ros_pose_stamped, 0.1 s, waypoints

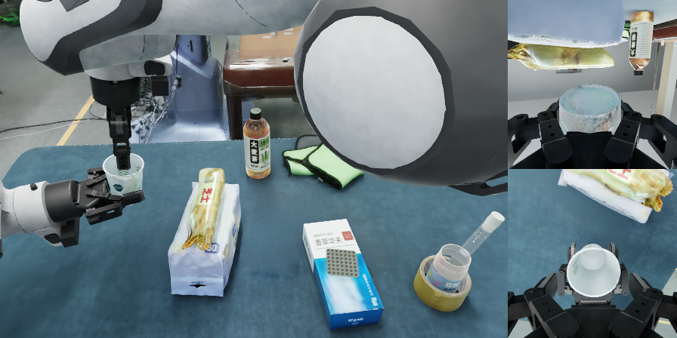R 504 237 268, -6 16 -99, -97 -25 2, 85. L 503 235 182, 25 -97 0, 97 25 0, 58. Camera -41 11 676, 76 -1 -65, -5 -100 -3
right_pose: {position: {x: 0.5038, y: 0.2374, z: 0.2676}, orientation: {x: -0.786, y: 0.612, z: 0.073, w: 0.046}}
right_gripper: {position: 0.0847}
left_pose: {position: {x: 0.5031, y: 0.2347, z: 0.1821}, orientation: {x: 0.432, y: 0.560, z: -0.433, w: 0.558}}
left_gripper: {position: 0.0576}

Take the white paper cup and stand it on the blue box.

right_pose: {position: {x: 0.5016, y: 0.2402, z: 0.2478}, orientation: {x: -0.785, y: 0.613, z: 0.072, w: 0.051}}
right_gripper: {position: 0.0846}
left_pose: {position: {x: 0.5030, y: 0.2345, z: 0.1823}, orientation: {x: 0.431, y: 0.560, z: -0.438, w: 0.556}}
left_gripper: {position: 0.0570}
